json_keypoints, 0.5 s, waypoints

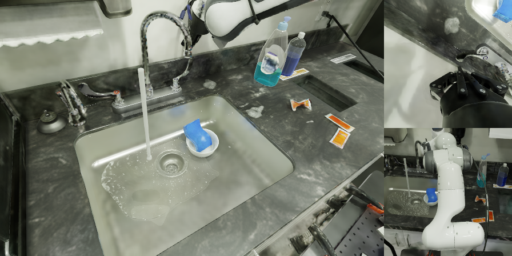R 830 104 135, 47 -1 -89, -39 89 -22, 1. Camera 257 530 467, 54 -46 -71, -58 -81 8
{"arm": {"points": [773.7, 106.0, 241.6, 833.6, 95.0, 137.7, 825.5, 113.5, 133.1]}}

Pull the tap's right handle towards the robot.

{"arm": {"points": [774.8, 107.8, 224.4, 835.6, 93.7, 121.3, 828.4, 111.7, 116.6]}}
